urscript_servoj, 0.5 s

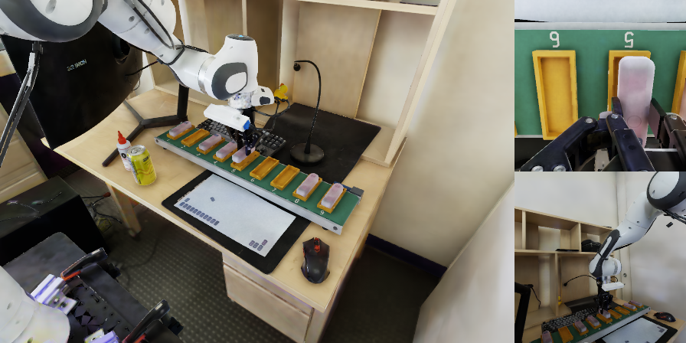R joints 8 38 -8 -98 8 136 -5, 677 14 90, 1 2 -100, 1 100 2, 29. Camera 86 -468 632, 62 45 -64, 58 -81 -1
servoj([0.1310, 0.6581, -0.1320, -1.7068, 0.1430, 2.3757, -0.0824])
rq_move(170)

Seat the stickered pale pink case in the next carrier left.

servoj([0.1387, 0.7095, -0.1391, -1.6623, 0.1257, 2.3675, -0.0727])
rq_move(254)
